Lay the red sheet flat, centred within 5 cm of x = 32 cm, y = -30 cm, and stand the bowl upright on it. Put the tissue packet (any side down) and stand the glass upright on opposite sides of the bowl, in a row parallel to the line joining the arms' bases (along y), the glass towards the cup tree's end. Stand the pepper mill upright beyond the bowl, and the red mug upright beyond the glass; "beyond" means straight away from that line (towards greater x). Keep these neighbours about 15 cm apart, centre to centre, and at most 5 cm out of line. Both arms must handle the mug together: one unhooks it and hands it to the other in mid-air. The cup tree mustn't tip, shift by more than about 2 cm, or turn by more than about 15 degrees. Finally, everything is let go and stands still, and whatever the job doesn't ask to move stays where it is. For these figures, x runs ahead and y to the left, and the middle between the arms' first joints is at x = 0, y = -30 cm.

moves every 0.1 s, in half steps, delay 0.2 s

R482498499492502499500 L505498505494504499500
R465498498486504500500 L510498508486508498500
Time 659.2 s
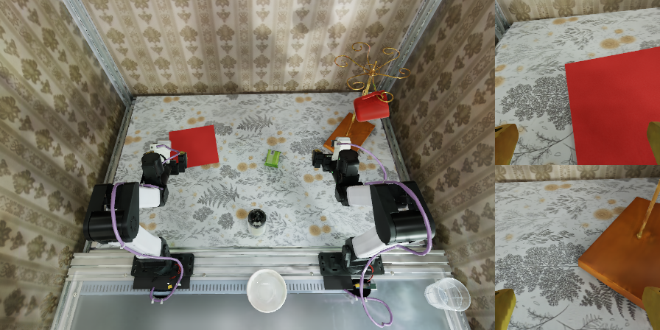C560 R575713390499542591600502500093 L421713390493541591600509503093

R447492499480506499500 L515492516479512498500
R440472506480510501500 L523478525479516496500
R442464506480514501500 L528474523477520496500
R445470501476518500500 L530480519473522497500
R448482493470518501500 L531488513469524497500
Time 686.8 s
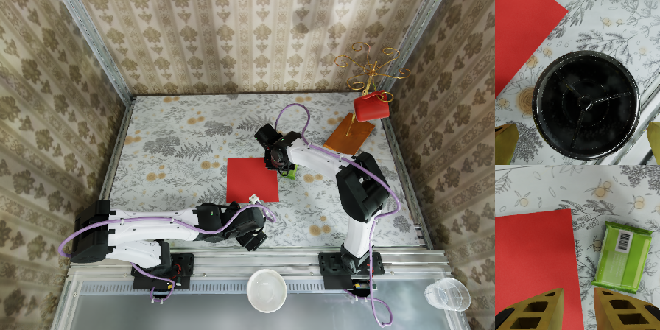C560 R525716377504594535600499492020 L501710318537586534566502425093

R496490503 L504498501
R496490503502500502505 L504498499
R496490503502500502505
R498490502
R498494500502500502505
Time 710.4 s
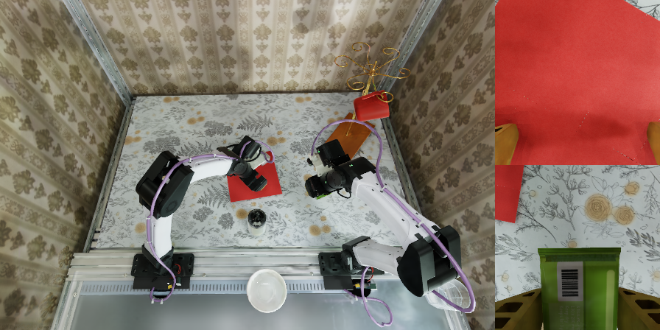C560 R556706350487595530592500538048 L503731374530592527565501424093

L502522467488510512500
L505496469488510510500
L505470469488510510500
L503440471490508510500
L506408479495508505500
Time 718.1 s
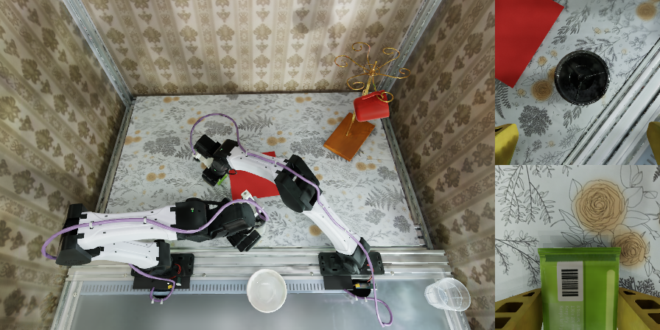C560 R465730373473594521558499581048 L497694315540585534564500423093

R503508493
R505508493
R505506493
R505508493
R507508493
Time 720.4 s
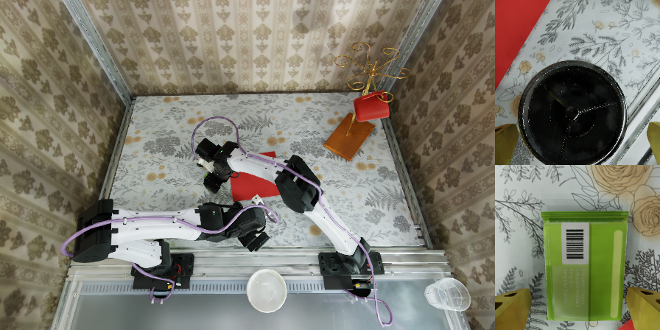C560 R470731367478597515557500582070 L503711318539586533563501423093

R543360539524552534500 L513518518
R550374544527558536500 L514522520
R552380554529564538500 L514524520
R553376562533566539500 L511514516
R552372566535568541500 L509506515
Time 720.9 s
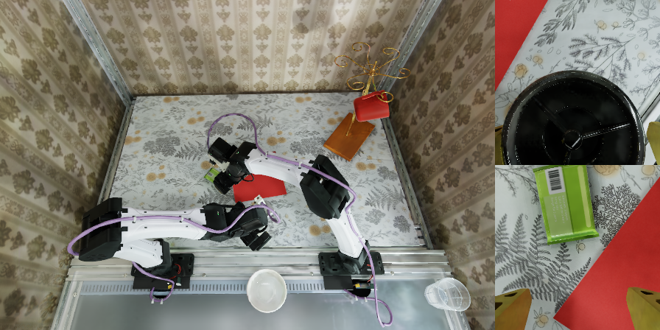C560 R482718361476595520571503570070 L505715320539586533564501423093

R554370566537568540500 L508498513
R556372563538568542500 L504500511
R561374560537568540523 L502500512
R565374560539568540523 L502500510
R567374559539568540512 L501502508
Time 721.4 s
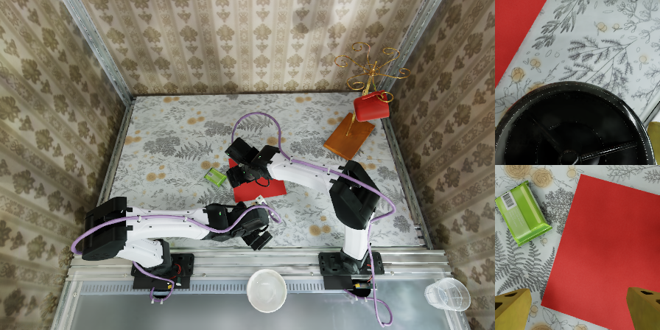C560 R494709363475589537589507544075 L506716320539586533563501423093

R571374559541570540500 L501502504
R575374556541570538500
R576374554543570537500
R580374551545568535500
R586376550545568535500
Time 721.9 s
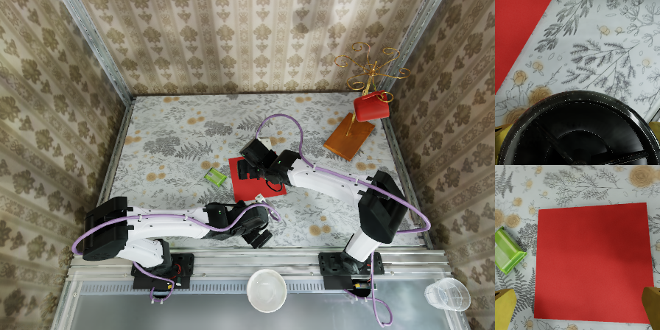C560 R506699366480581556598514515092 L506716322540585533564500423093

R589376547547568535500
R593376545547570535500
R597378542549570534500
R600378539548568532500
R605380535550568530500
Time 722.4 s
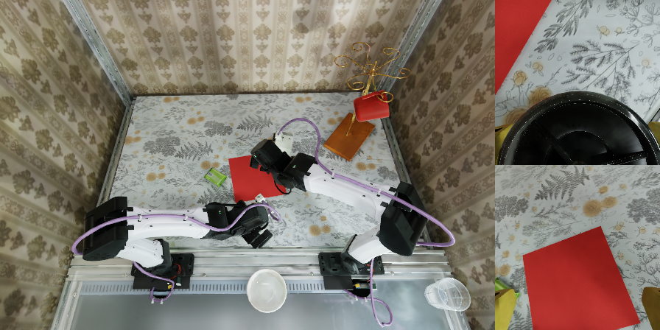C560 R519689369493569572596523487092 L506716322540585533564500423093

R607380530549568528500
R610382526551568526500
R615384521551568524500
R621384518550566522500
R622386513550566520500
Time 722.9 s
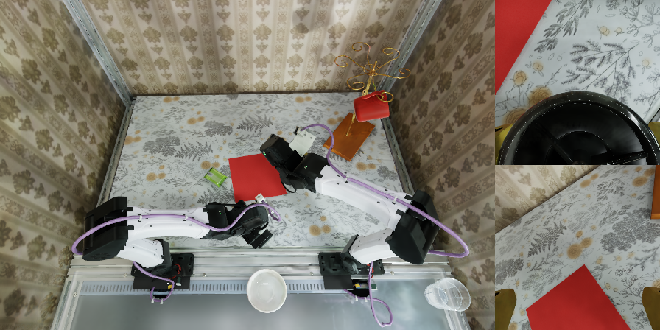C560 R532679373511555583585538464092 L506716322540585533564500423093

R623386509552566517500
R623386505553564515500
R598398501545550513500
R593396498545546513500
R586398495544544511500
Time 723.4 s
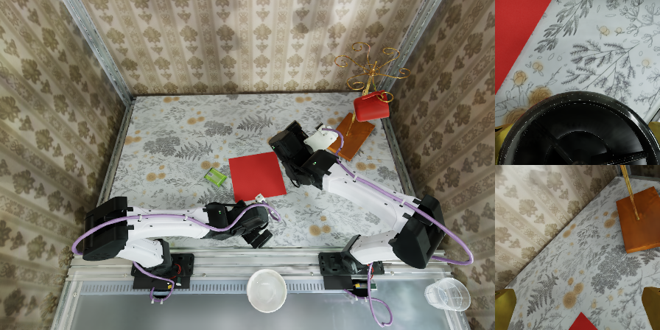C560 R548670376534540585570549448092 L506716322540585533564500423093

R586398495544544511500
R572406496541536511500
R566406495539532514500
R562408493539530514500
R559408492539530514500
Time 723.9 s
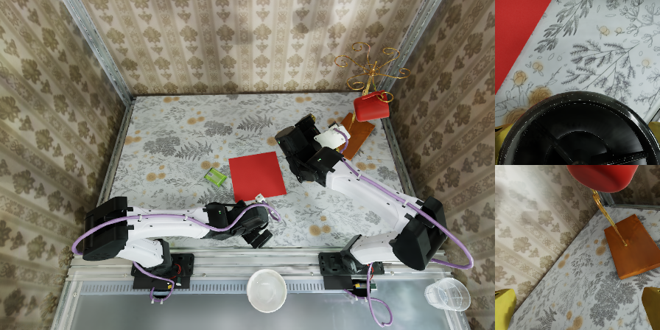C560 R557665377548531582562554443092 L506716322540585533564500423093

R557410490539528514500
R553410491537526512500
R553412491537526512500
R553414489537526512500
R553414489537526512500
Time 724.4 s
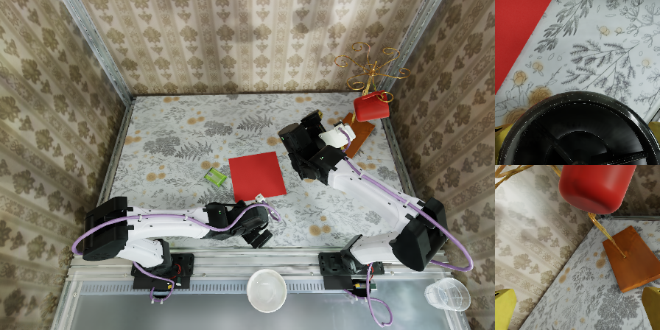C560 R561662378554526580558558442092 L506716322540585533564500423093

R547418488533522513500
R542422487530520511500
R538426485528518511500
R536426486528516511500
R536426486528516511500
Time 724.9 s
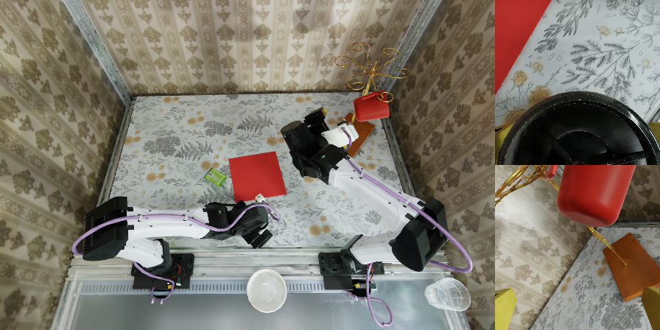C560 R563660379558523578555560442092 L506716322540585533564500423093

R536426486528516511500
R532434486524514510500
R519452493517510507500
R508476497509506505500
hold
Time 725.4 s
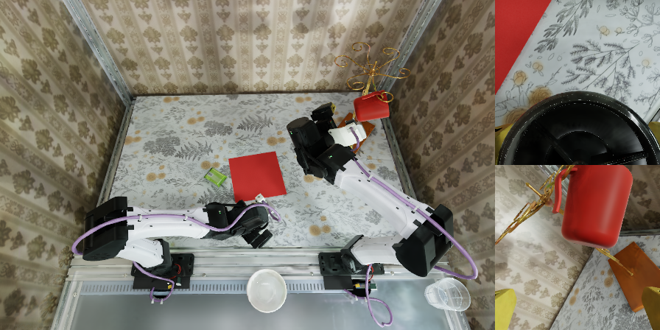C560 R567653377561518577550567445092 L506716322540585533564500423093

R500506502
R498508502
R498510502
R496508503
R496508503
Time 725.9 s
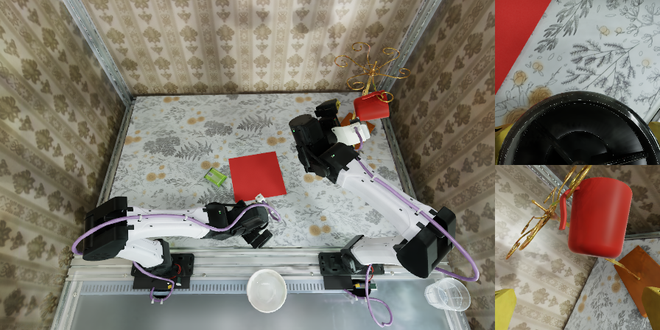C560 R568650377563516576546571447092 L506716322540585533564500423093

R496508503
R496508503
R496506503
R496506503
R496504503
hold
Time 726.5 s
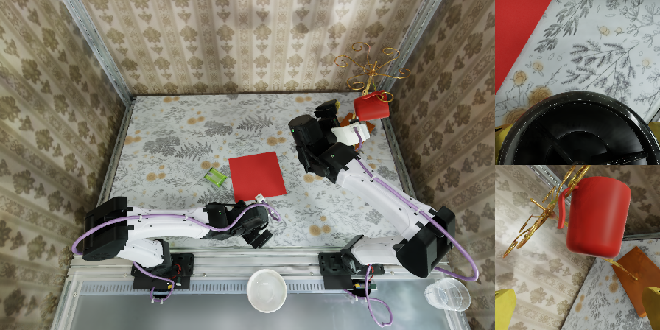C560 R568650376563516576547570446092 L506716322540585533564500423093

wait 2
L500500500500500500495
L500500500500500500495
L500500500500500500490
L500500500500500500490
L500500500500500500490
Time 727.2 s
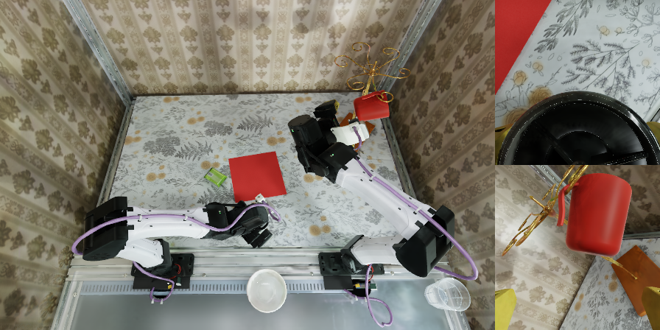C560 R568651377562517576548569446092 L506716322540585533564500423087

L500500500500500500490
L500500500500500500490
L500500500500500500490
L500500500500500500490
L500500500500500500490
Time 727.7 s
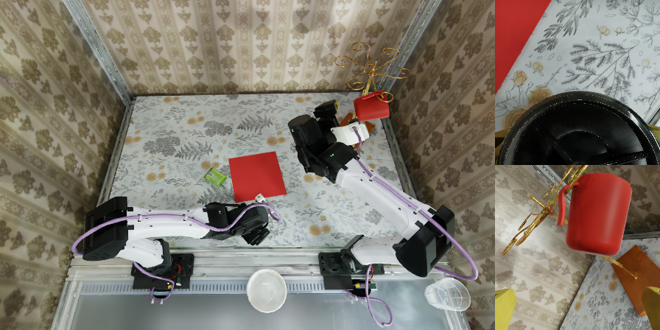C560 R568651377562517576548569446092 L506716322540585533564500423068

L500500500500500500490
L500500500500500500490
L500500500500500500495
L500500500500500500495
R510508512502508500500 L500470500500500500495
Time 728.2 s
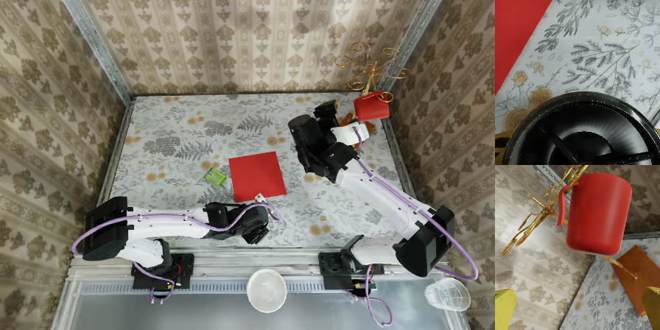C560 R568651377562517576548569446092 L506716322540585534564500423061

R521516525500514500500 L500440500500500500505
R526520530500518500500 L500422500
R530520535502522502500 L505400517
R532518535505522503500 L512384536504496489500
R529516527504520501500 L513390540506496487500
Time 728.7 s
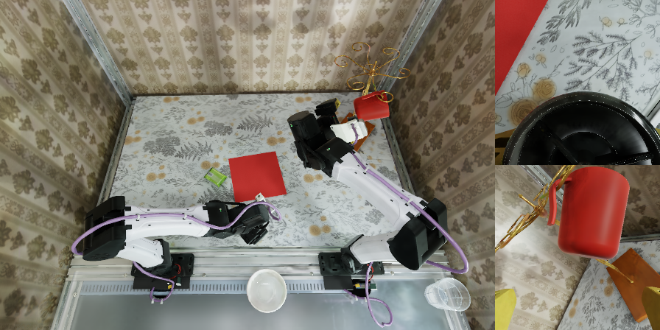C560 R570654381567518572545568442092 L504714321535588531563502423061

R533520529504522499500 L512412557508496486500
R534520533504526499500 L508436570506496489500
R540516532504528497500 L507450586507496491500
R543514525503528495500 L514454595508496490500
R542506509505524491500 L523458596508500490500
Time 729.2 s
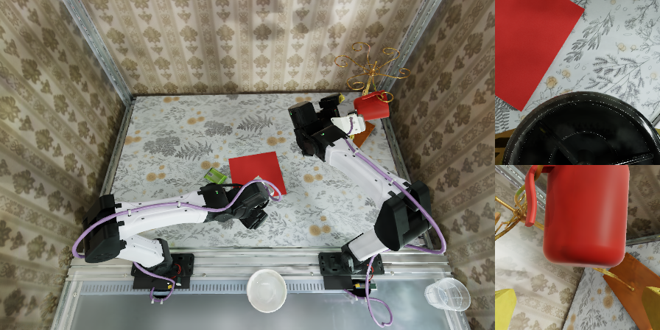C560 R575659389575519563535570437092 L503704331534588533569501427061

R539498501504520489500 L527460595508500488500
R536492498505518485500 L529456596510500486500
R534490498505518485500 L530454600512500486500
R534492498503516483500 L532452602512500486500
R534500498501516482500 L535450606513500483500
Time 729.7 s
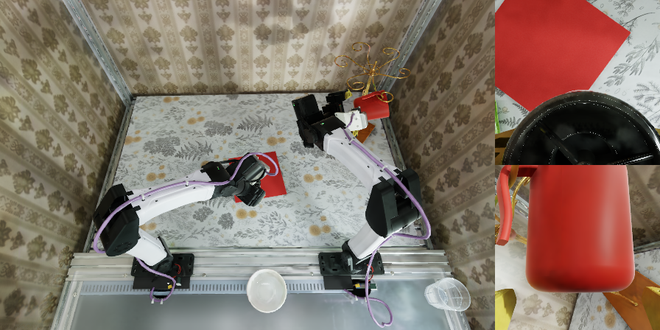C560 R582660393582516554528572436092 L500705348529590534574501433061

R534502496499516482500 L533450608513500483500
R532498495501516484500 L531452606514498485500
R523496492500512486500 L531452608514498485500
R517498491500510490500 L529452609514498487500
R514496489501510492500 L525454607514498487500
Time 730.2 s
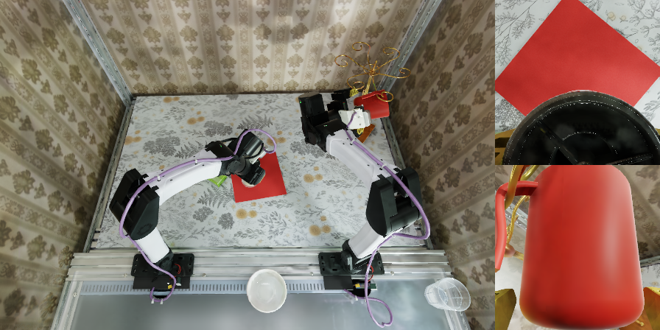C560 R586659394586510550529571436092 L501705366527590535578501438061

R514498487501508494500 L520456606512498490500
R514498487501508494495 L518460602510498490500
R512498488501508494495 L517460601511498492500
R510498488501508496490 L515462599511498492500
R507500491499504496490 L515460599511498492500
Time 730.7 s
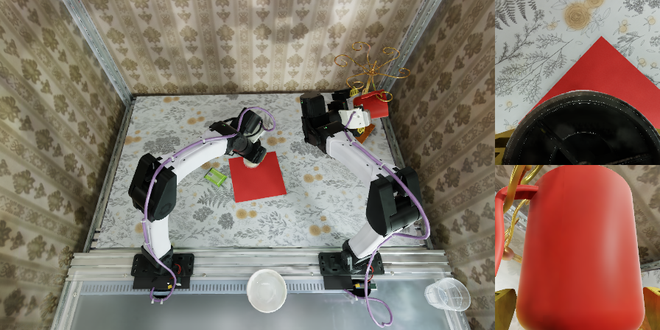C560 R587659394587508548530570435089 L502704386527588538582500442061

R503502493498502498490 L513468597509496492500
R501504496498500500490 L513474597509496494500
R502502498496498501490 L511492575509498494500
R500500498498498500490 L512506555507500495500
R500500500498498500495 L512510532507502495500
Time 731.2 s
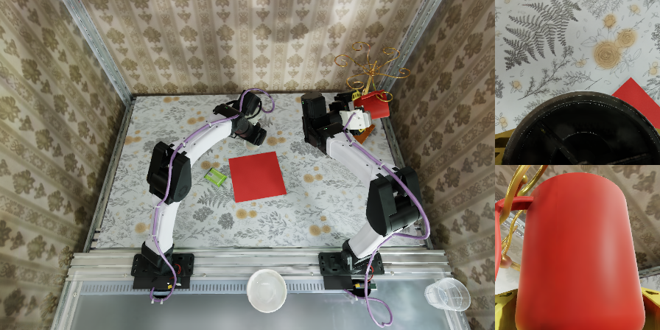C560 R588658393589505546529571435075 L502705404525588541585500448061

R500500500498498500495 L519504527511504492500
R500500500498498500495 L521496527515506491500
R500500500498498500505 L521498527514504489500
L521498525514504489500
L521496525514504489500
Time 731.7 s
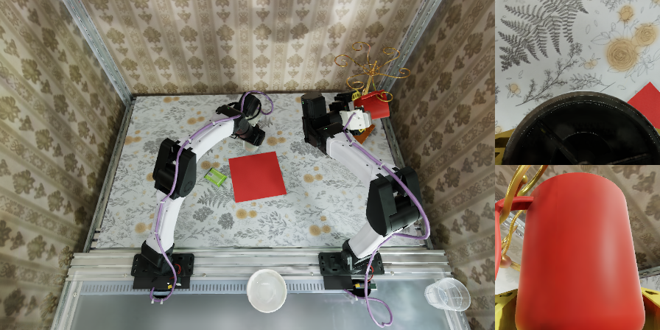C560 R588658393589506546529570435075 L501713406523590538586500448061

L521494527515504491500
L521490527515504491500
L518496523513504492500
L516502522511504492500
L515504518509504494500
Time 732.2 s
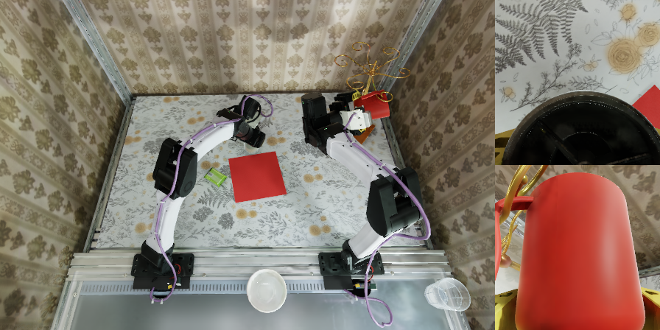C560 R588658393589506546529570435075 L501716407524588540586500448061

L512502512507504495500
L510502510506504497500
L510502508504504497500
L507502507
L507502507
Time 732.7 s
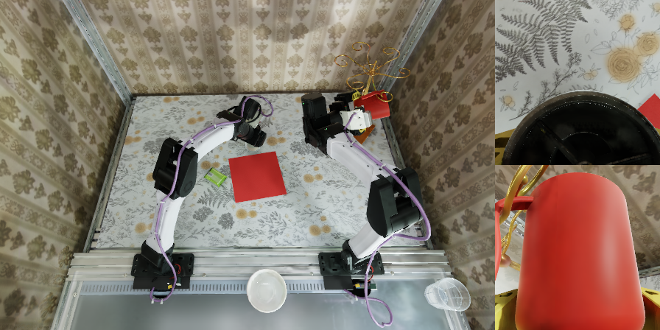C560 R588658393589506546529570434075 L502716409526587543586500448061

L507502507
L507502507
L507502505
L505502503
hold
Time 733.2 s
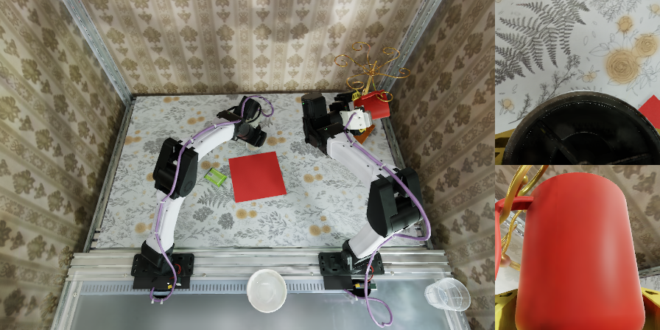C560 R588658393589506546529569434075 L503716409527586543585500447061

hold
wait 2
R494502501501496504500
R488502500499490506500
R484500501496480513500
R480496501495468517500
